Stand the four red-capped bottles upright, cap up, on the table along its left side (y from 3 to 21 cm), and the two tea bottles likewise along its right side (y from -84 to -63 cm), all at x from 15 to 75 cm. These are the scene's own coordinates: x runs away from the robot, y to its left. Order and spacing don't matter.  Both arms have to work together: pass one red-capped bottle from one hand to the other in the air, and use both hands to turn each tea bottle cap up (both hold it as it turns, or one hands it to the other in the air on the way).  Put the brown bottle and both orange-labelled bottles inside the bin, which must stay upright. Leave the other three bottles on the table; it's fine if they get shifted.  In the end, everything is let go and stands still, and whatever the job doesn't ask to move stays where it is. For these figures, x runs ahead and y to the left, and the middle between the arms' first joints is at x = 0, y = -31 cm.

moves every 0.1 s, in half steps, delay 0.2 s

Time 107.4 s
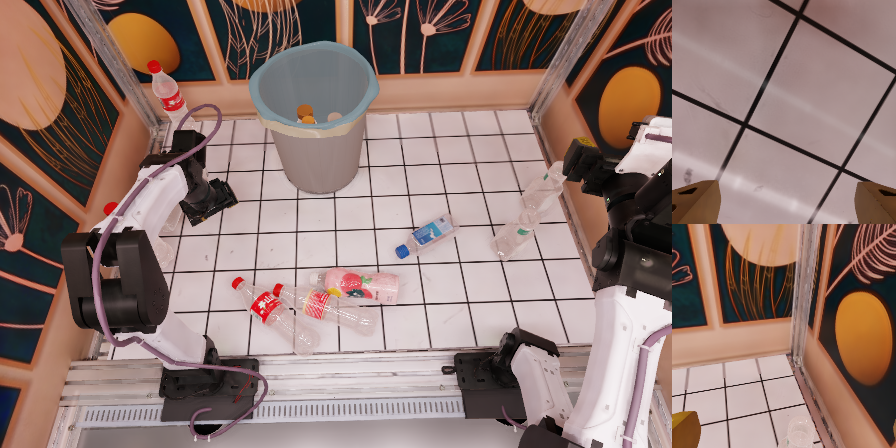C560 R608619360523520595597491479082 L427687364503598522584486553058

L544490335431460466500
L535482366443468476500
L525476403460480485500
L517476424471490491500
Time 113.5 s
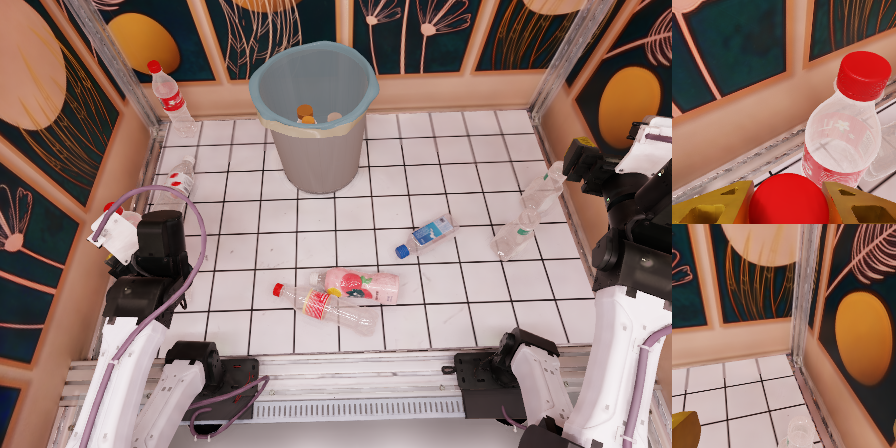C560 R608619360523520595597491479082 L398653327422541548552498585028

L489474494509492508490
L493482495505494505490
L496488497
L500492498
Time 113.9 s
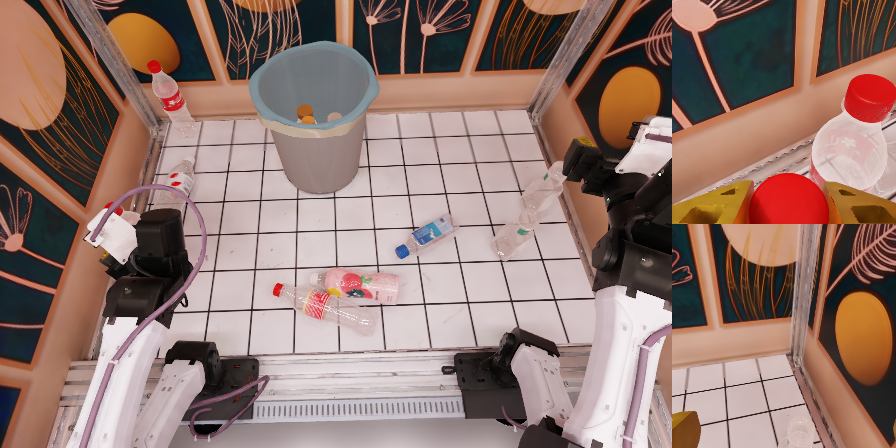C560 R608619360523520595597491479082 L396651327419536546549498587028

L500496500
hold
hold
hold
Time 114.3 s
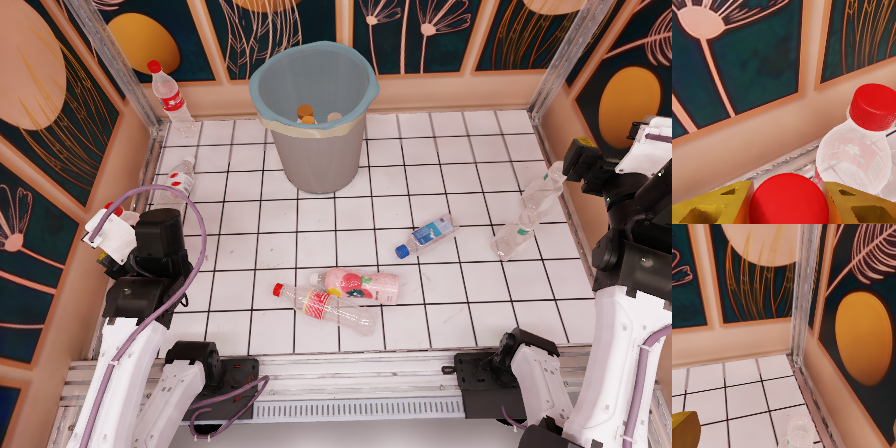C560 R608619360523520595597491479082 L396650326418535545547498588028

hold
hold
hold
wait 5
L502506500
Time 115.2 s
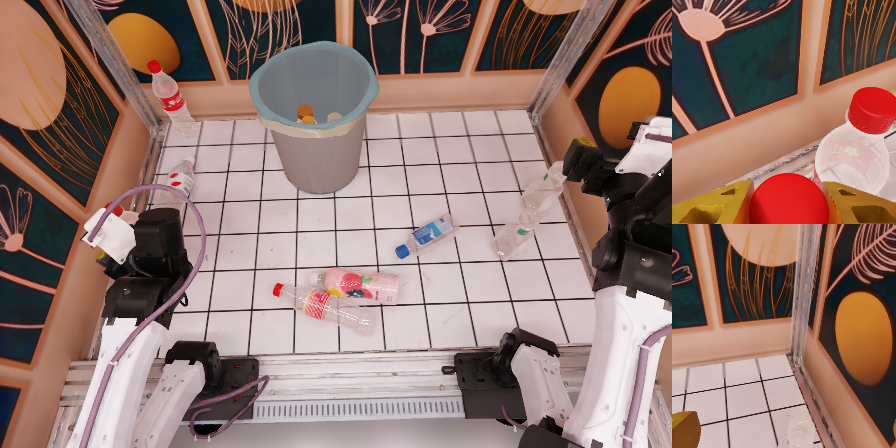C560 R608619360523520595597491479082 L396649326418534545547498588028

L502510500502502498490
L502518498
L502528498
L502536500
L502542500
L504536503
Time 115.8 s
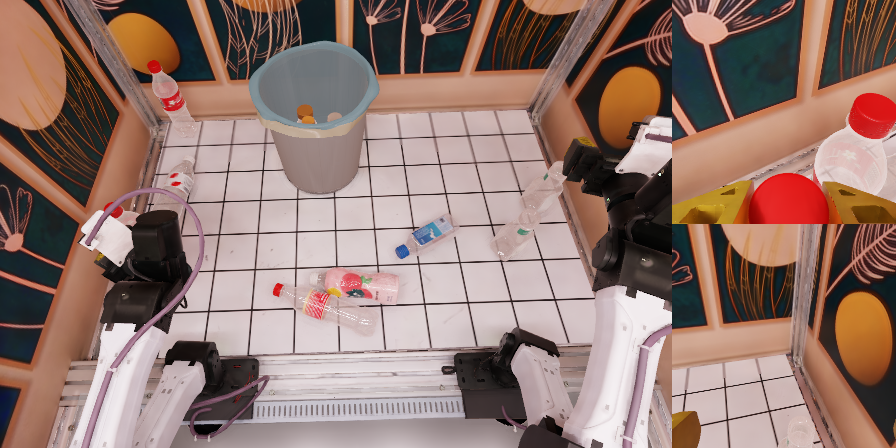C560 R608619360523520595597491479082 L396649325418533546547495588028

L504532503
L504526503
L502526502
L502524502
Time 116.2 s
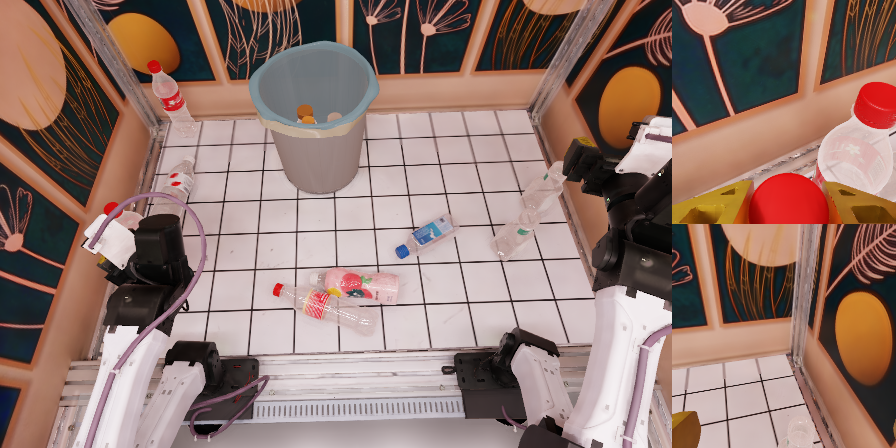C560 R608619360523520595597491479082 L396651325418533546548495588028

L502524502
L502520502496502499490
L502510502
L504506501498502500538
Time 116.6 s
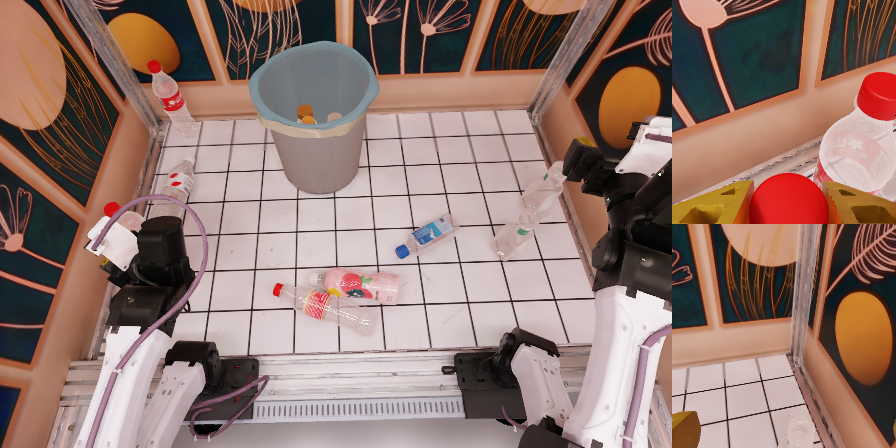C560 R608619360523520595597491479082 L396653325418534546548496588028

L504504501498502500538
L504502501498500500523
hold
L499504494
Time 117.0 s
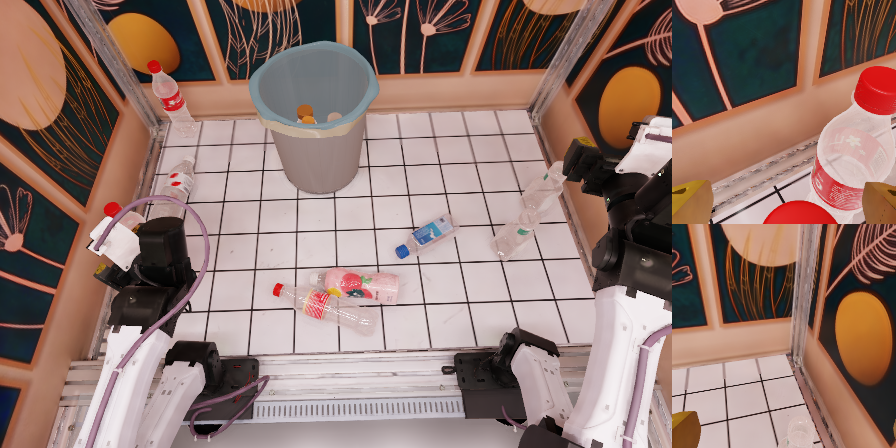C560 R608619360523520595597491479082 L396653326418534547548496587065

L496506489494496501500
L501498482491496503500
L507492473489494502500
L517472462487494504500
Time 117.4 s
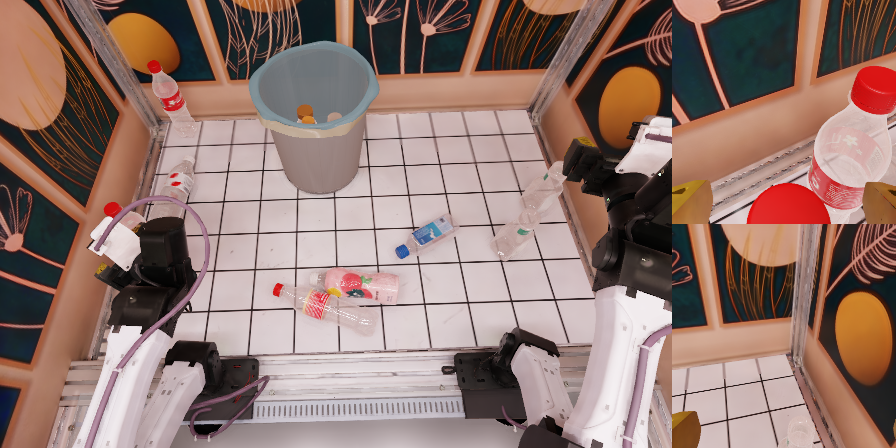C560 R608619360523520595597491479082 L397653326419534547549495587065

L519448450487490506500
L530430456494490501500
L539432460497488495500
L552456466507488461500
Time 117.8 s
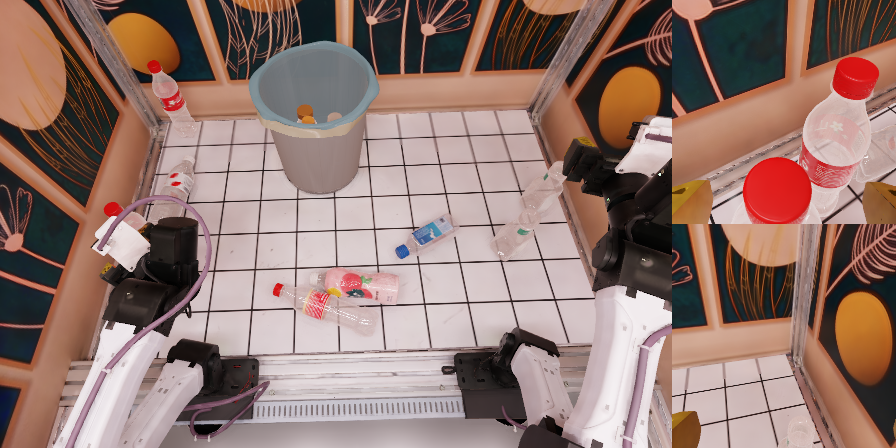C560 R608619360523520595597491479082 L402650325422537550552494585065

L560474470518486430500
L570514469505486412500
L588548472484492406500
L609590482454502411495
